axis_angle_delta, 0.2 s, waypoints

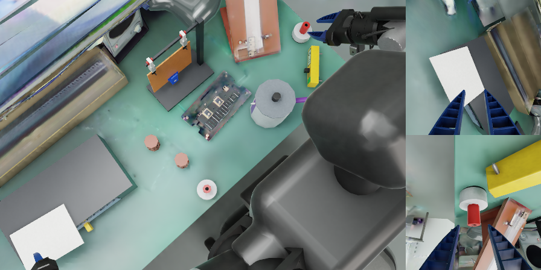R 307 -428 93, 64 13 -76, -19 98 0, 46. L 300 590 227, 71 9 -69, 65 -47 60, 30. Camera 124 212 1202, 14 -13 -98, -67 -74 0

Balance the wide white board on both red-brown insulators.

right position: 0.0 -0.1 0.0; rotation: -0.15 -0.95 0.26 0.1
left position: -5.6 -0.3 -3.0; rotation: -0.18 -0.97 -0.14 17.8; gripper: 2.8
